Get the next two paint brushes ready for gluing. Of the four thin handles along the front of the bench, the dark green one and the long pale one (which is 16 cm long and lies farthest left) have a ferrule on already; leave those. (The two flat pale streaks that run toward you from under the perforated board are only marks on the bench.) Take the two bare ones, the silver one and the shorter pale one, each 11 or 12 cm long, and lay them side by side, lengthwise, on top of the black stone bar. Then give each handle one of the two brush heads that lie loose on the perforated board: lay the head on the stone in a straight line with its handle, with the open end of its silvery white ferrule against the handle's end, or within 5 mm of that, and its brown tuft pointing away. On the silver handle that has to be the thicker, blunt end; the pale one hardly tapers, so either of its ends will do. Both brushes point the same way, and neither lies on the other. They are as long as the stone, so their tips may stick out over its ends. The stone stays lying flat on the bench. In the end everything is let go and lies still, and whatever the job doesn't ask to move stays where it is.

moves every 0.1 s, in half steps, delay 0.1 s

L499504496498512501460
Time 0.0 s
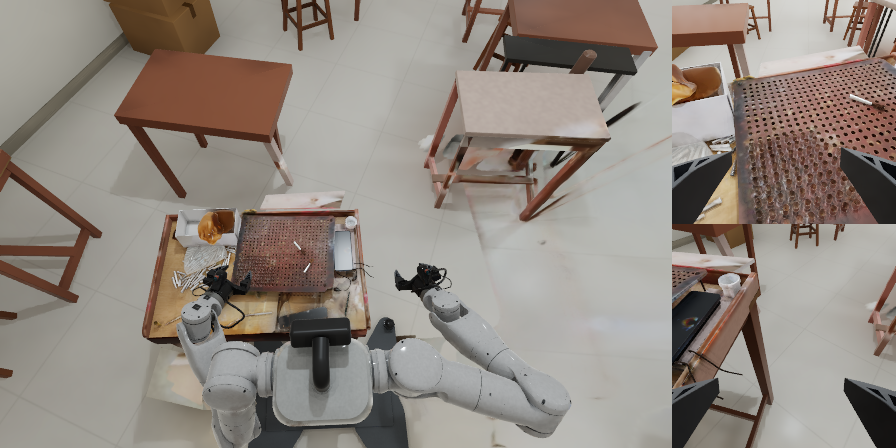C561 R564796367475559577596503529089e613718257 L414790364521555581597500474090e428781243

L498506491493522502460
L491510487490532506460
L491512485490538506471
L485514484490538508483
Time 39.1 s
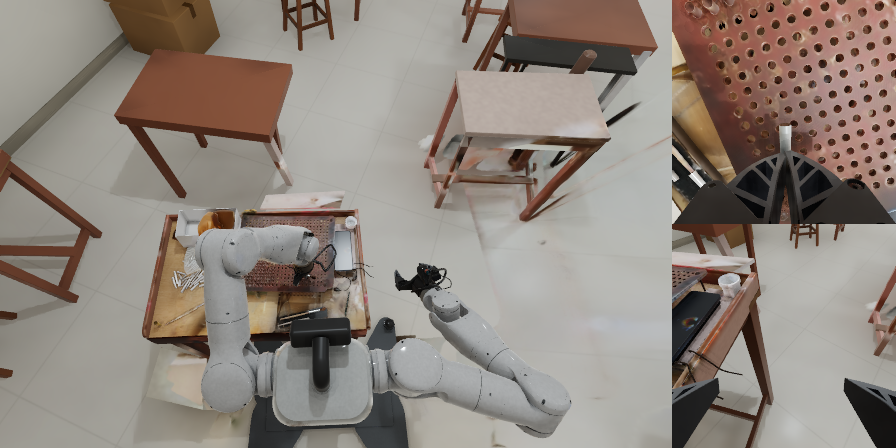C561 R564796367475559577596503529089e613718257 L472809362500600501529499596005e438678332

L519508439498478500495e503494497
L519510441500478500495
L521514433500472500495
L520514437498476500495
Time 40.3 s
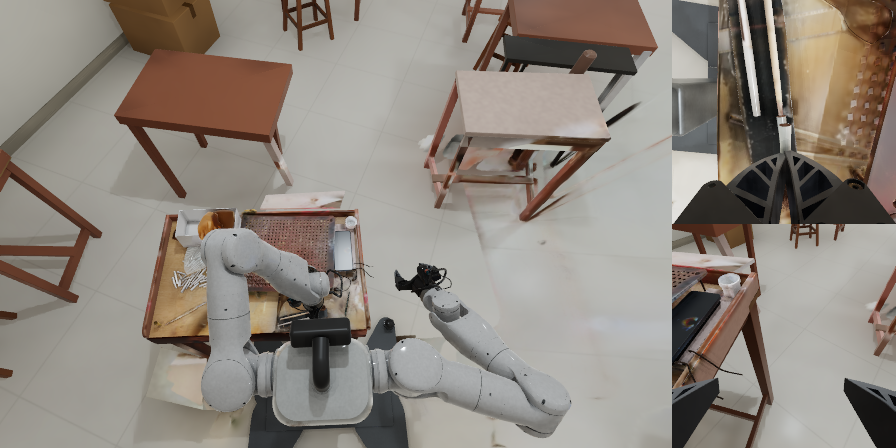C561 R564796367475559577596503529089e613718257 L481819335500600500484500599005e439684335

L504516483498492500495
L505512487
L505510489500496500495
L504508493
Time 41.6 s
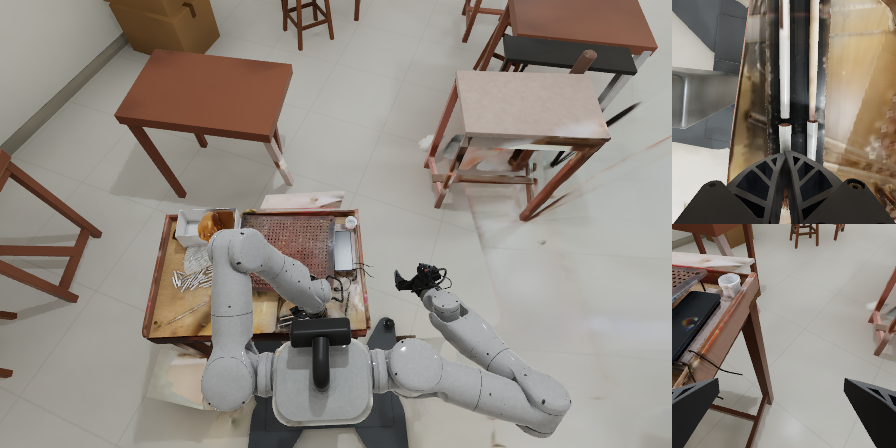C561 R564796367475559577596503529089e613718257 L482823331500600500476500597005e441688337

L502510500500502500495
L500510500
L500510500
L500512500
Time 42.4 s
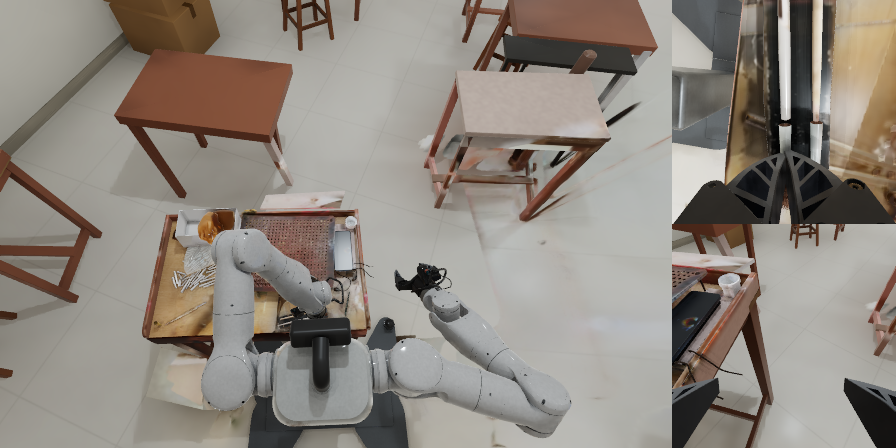C561 R564796367475559577596503529089e613718257 L482826331500600500477500597005e442691338

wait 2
L498500500500500500514
L500500500500500500511
L500500500500500500508
hold
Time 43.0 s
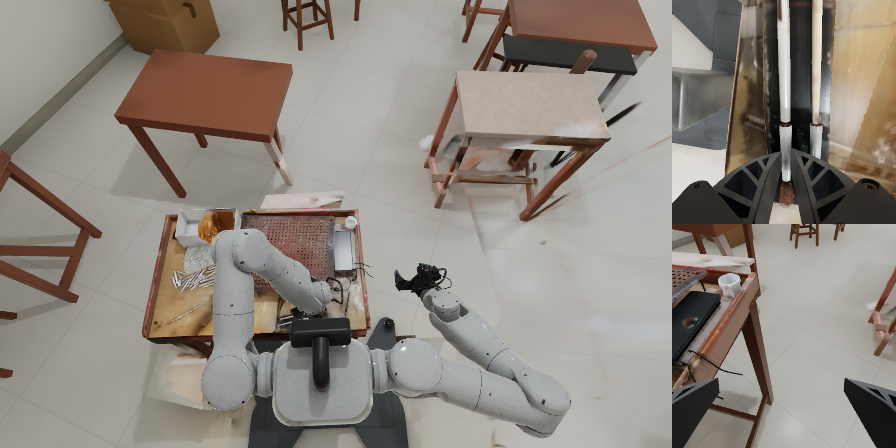C561 R564796367475559577596503529089e613718257 L482826331500600500477500597016e442690338

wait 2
L500490500
L500480500
L501460502
L502444507
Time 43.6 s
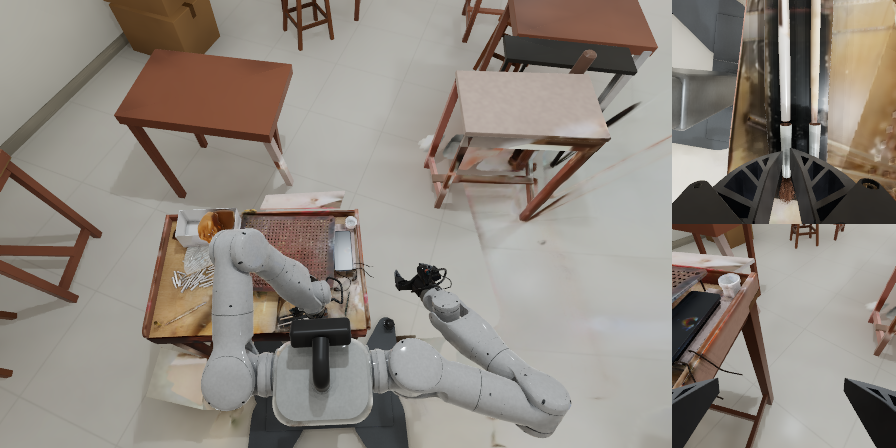C561 R564796367475559577596503529089e613718257 L482822330500600499477500597016e440687337

L506430518
L506420524
L505448520
L503480511
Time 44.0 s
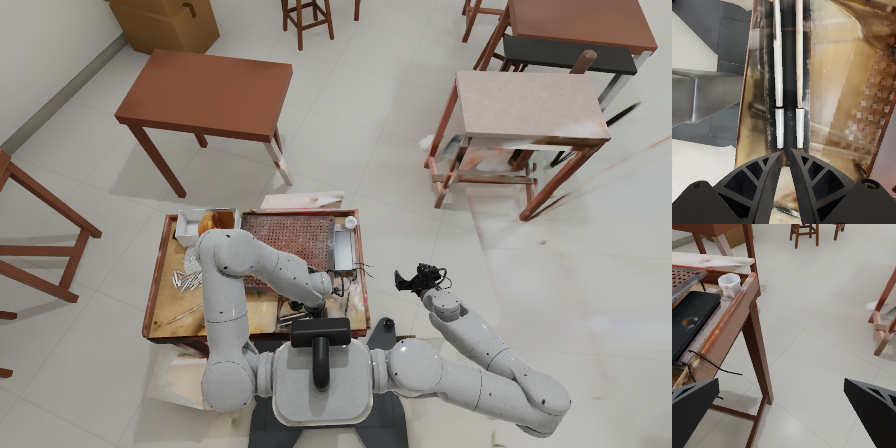C561 R564796367475559577596503529089e613718257 L482810334500600500477500597016e437679333

hold
hold
hold
hold
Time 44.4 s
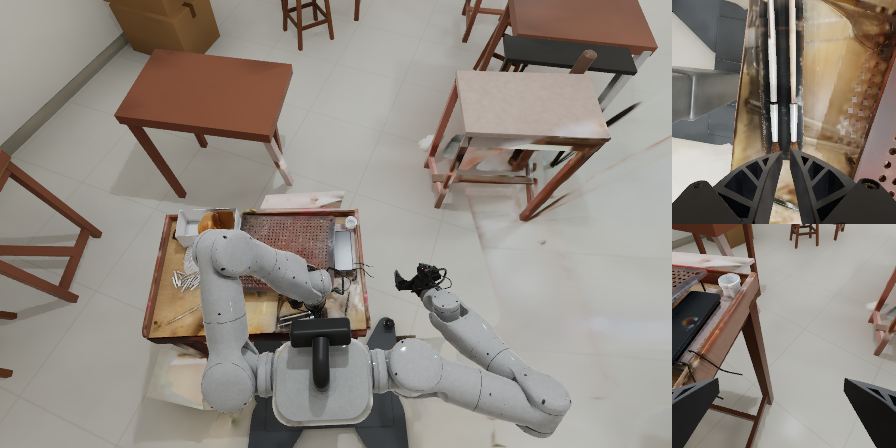C561 R564796367475559577596503529089e613718257 L482809334500600500477500597016e436678332

hold
hold
hold
hold
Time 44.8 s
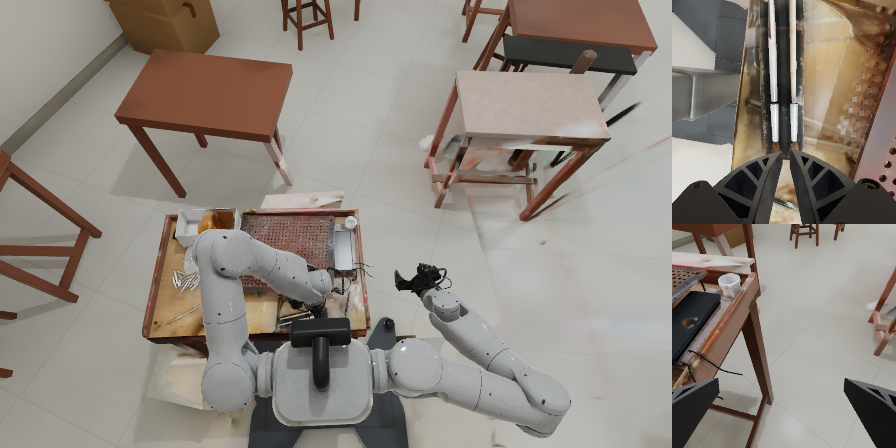C561 R564796367475559577596503529089e613718257 L482809334500600500477500597016e436678332

hold
hold
hold
hold
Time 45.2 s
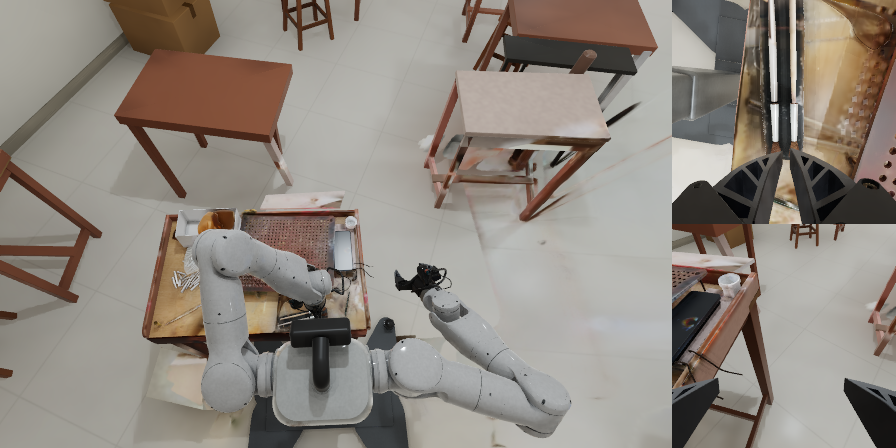C561 R564796367475559577596503529089e613718257 L482809334500600500477500597016e436678332

done
